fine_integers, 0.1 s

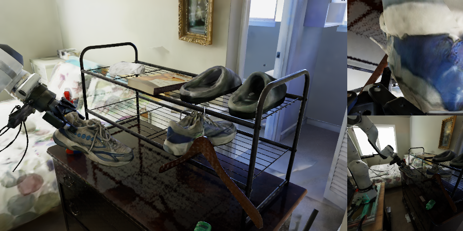R 445 179 201, 57 -49 -66, 66 75 1, 81. Camera 112 -642 576, 63 68 -38, 73 -68 0
44474,17902,20116,8196,21718,-3543,8075

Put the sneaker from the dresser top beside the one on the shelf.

41557,16417,26896,5831,22301,-2613,4018
